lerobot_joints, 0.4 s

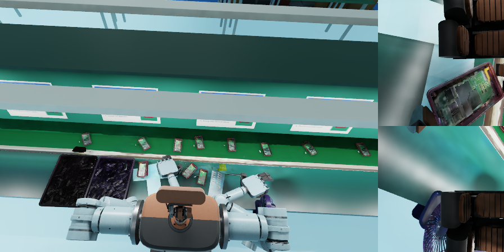R joints 104 -92 26 94 -83 -130 -113, 276 -418 130, -2 -3 -100, -3 100 -3, 145, tips -79 -43 124, -126 -204 92, -101 -217 86, -14 -82 62, 5 -92 53. L joints -96 -119 -38 49 -87 83 -91, 385 96 46, -14 1 -99, 69 71 -10, 107, tips -72 59 116, -105 186 106, -75 187 108, -12 82 61, 8 92 53. Camera -143 -18 1338, 57 0 -82, 4 -100 3
{"right_j1.pos": 103.7, "right_j2.pos": -92.0, "right_j3.pos": 26.1, "right_j4.pos": 94.4, "right_j5.pos": -83.1, "right_j6.pos": -130.1, "right_j7.pos": -112.7, "right_grip.pos": 100, "right_thumb_x.pos": -78.6, "right_thumb_y.pos": -42.7, "right_thumb_z.pos": 123.6, "right_index_x.pos": -125.6, "right_index_y.pos": -204.1, "right_index_z.pos": 91.6, "right_middle_x.pos": -100.7, "right_middle_y.pos": -217.2, "right_middle_z.pos": 86.0, "right_ring_x.pos": -14.2, "right_ring_y.pos": -81.7, "right_ring_z.pos": 61.7, "right_little_x.pos": 5.5, "right_little_y.pos": -91.7, "right_little_z.pos": 52.5, "left_j1.pos": -95.9, "left_j2.pos": -119.5, "left_j3.pos": -37.9, "left_j4.pos": 49.1, "left_j5.pos": -87.3, "left_j6.pos": 82.6, "left_j7.pos": -91.4, "left_grip.pos": 73, "left_thumb_x.pos": -71.9, "left_thumb_y.pos": 58.6, "left_thumb_z.pos": 115.9, "left_index_x.pos": -104.6, "left_index_y.pos": 185.9, "left_index_z.pos": 106.0, "left_middle_x.pos": -74.7, "left_middle_y.pos": 187.3, "left_middle_z.pos": 107.6, "left_ring_x.pos": -12.1, "left_ring_y.pos": 82.4, "left_ring_z.pos": 61.0, "left_little_x.pos": 8.3, "left_little_y.pos": 91.7, "left_little_z.pos": 52.9}

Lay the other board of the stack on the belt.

{"right_j1.pos": 103.7, "right_j2.pos": -92.0, "right_j3.pos": 26.1, "right_j4.pos": 94.4, "right_j5.pos": -83.1, "right_j6.pos": -130.1, "right_j7.pos": -112.7, "right_grip.pos": 100, "right_thumb_x.pos": -78.6, "right_thumb_y.pos": -42.7, "right_thumb_z.pos": 123.6, "right_index_x.pos": -125.6, "right_index_y.pos": -204.2, "right_index_z.pos": 91.5, "right_middle_x.pos": -100.7, "right_middle_y.pos": -217.2, "right_middle_z.pos": 86.0, "right_ring_x.pos": -14.2, "right_ring_y.pos": -81.7, "right_ring_z.pos": 61.7, "right_little_x.pos": 5.5, "right_little_y.pos": -91.8, "right_little_z.pos": 52.8, "left_j1.pos": -98.0, "left_j2.pos": -115.8, "left_j3.pos": -43.3, "left_j4.pos": 50.8, "left_j5.pos": -79.4, "left_j6.pos": 70.8, "left_j7.pos": -98.1, "left_grip.pos": 67, "left_thumb_x.pos": -72.5, "left_thumb_y.pos": 58.7, "left_thumb_z.pos": 116.0, "left_index_x.pos": -104.6, "left_index_y.pos": 186.0, "left_index_z.pos": 105.9, "left_middle_x.pos": -74.7, "left_middle_y.pos": 187.2, "left_middle_z.pos": 107.6, "left_ring_x.pos": -12.1, "left_ring_y.pos": 82.4, "left_ring_z.pos": 61.0, "left_little_x.pos": 8.3, "left_little_y.pos": 91.7, "left_little_z.pos": 52.9}
